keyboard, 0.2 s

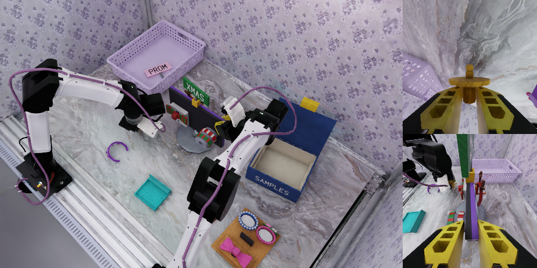R 58 880 645, -66 48 58, 66 -1 75, 19. L -246 1007 747, -16 89 43, -47 32 -82, 18. Camera 1057, 0 82 57, 100 1 0

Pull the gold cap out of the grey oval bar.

R> x1 L> f1 x18
